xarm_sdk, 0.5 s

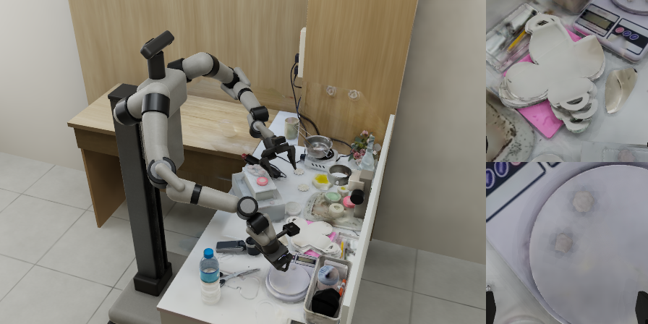R 545 -283 95, 20 28 -94, 83 -56 1, 79. L 457 49 221, 60 -55 -58, -73 -68 -12, 89. Camera 863 -1439 1310, -29 77 -56, 93 36 0
right.set_servo_cartesian([544.8, -283.1, 94.7, 179.7, -20.0, 56.0])
right.set_gripper_position(749)
left.set_servo_cartesian([456.9, 49.0, 221.4, -168.5, -53.9, -56.5])
left.set_gripper_position(843)

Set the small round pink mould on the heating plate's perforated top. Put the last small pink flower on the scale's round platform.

right.set_servo_cartesian([544.7, -283.3, 94.6, 179.7, -20.0, 56.0])
right.set_gripper_position(756)
left.set_servo_cartesian([564.2, 152.4, 197.4, -170.4, -59.2, -25.8])
left.set_gripper_position(850)
